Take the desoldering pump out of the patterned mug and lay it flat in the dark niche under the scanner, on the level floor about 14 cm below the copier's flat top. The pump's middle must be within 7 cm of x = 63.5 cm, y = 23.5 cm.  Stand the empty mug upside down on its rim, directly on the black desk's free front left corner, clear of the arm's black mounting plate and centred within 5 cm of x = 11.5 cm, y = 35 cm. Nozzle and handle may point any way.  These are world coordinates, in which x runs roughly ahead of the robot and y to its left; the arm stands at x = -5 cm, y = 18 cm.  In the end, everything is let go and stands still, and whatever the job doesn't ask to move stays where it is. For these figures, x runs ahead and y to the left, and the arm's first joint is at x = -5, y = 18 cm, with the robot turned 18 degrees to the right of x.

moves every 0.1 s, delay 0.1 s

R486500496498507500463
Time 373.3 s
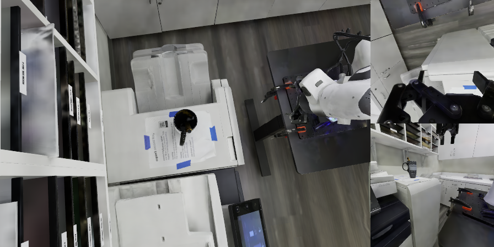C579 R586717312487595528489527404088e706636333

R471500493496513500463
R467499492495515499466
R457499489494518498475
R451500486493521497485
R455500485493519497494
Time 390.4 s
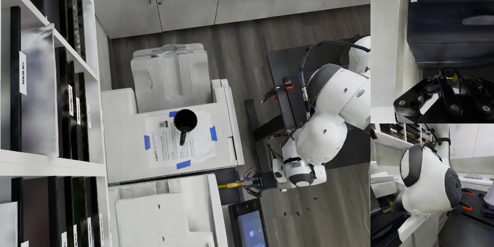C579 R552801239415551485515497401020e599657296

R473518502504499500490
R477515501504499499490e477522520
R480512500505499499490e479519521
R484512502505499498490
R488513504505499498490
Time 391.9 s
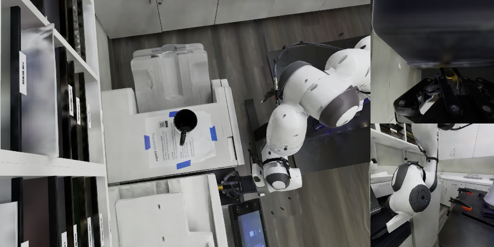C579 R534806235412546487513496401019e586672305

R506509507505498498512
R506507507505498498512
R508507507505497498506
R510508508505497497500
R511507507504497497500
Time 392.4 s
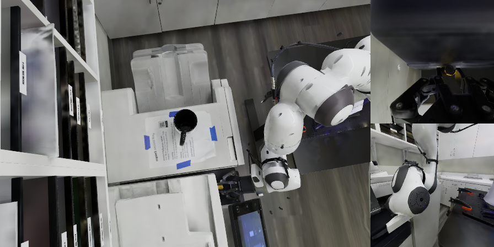C579 R533807236412546488513498401031e585674306

R510505506502498497500
R507503504
R504500502
R502499500
hold
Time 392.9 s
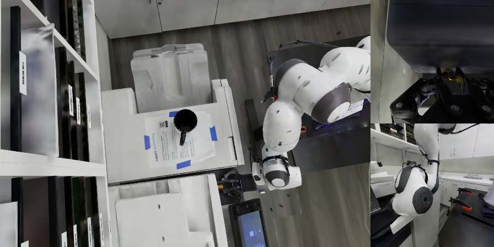C579 R536809237413549488514500401032e584675308

R500498499
R499498500
R499498500
R499498501
R499498501
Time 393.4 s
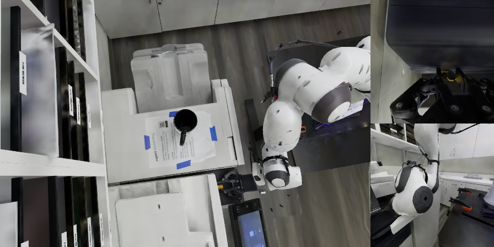C579 R536809237414549487515500401032e584674308

R499498501
hold
hold
hold
hold
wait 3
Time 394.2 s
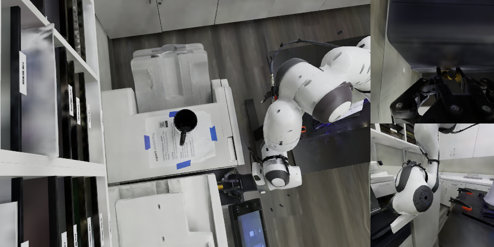C579 R535808237414549487515500401032e585674307

hold
R515499503500500502500
R529498506499500504500
R533496506499501505500
R540492507499501506500
R543489507499501507500e501503493
R538488508499501507500e499505497
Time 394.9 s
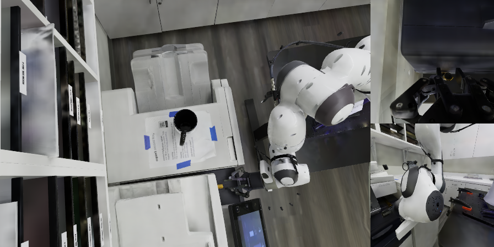C579 R547809239413546486516500401032e586673306

R541479512499503504500
R544473515499504502500
R542459518500506498500
R537447521501506496500e506463534
R529435523501507493500e512450548
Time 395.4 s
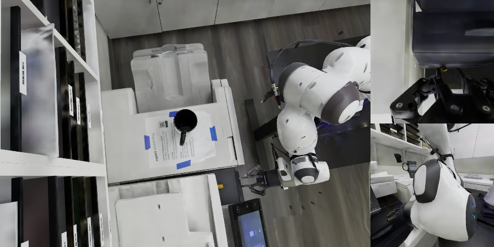C579 R562802242412546487514499401032e587670307

R522429527502507492500
R518428529503506491500
R518429527504505489500
R499442527504506495540
R480454527504507501540
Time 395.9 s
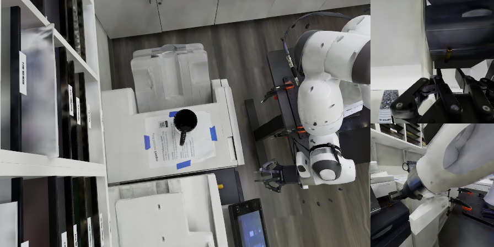C579 R572777250419558496504498400034e595650324

R469469524503508505540
R464476521502509506540
R462477518502510506536
R460476516501510506527
R456475517501510506519e503497514
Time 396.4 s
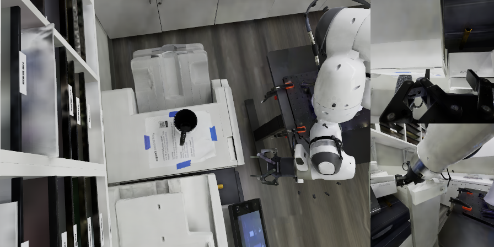C579 R561769260415552505494500400078e603641331

R454475519501510506510e502498515
R453476520501510506500
R453479522501508506500
R453482522501506506500
R452485524501504505500
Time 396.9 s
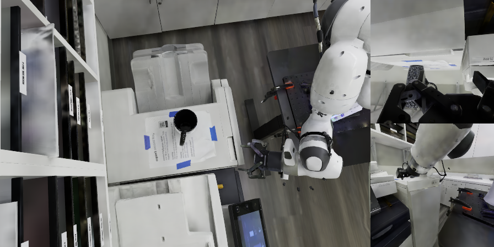C579 R547763269413547515483500401088e606639335

R462489516501503504500
R462493517
R462496518500499502500
R457498522
R464498519
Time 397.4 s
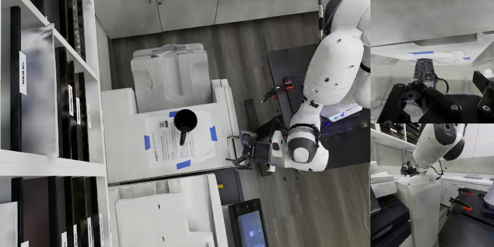C579 R536762278411543517481500402088e606638339

R463500520501497500500
R463501520501495500500
R460502523500495500500
R465501520500496500500
R467501518500496500500
